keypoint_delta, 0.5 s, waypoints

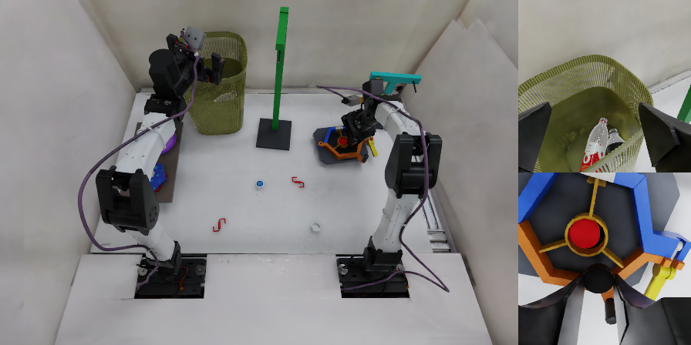R 345 863 630, -13 94 33, 92 -1 38, 30. L -145 559 710, 41 -7 91, 91 13 -40, 90. Camera 943, 0 87 50, 100 0 0

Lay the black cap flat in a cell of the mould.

R501521501510500502487501492 L500500500504500498496500502
